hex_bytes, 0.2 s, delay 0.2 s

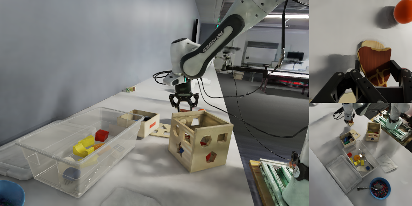R 174 301 893, 22 96 19, 95 -17 -27, 57. Camera 357, 2 29 96, 100 -8 0

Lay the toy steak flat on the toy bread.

803804856800800800CCB
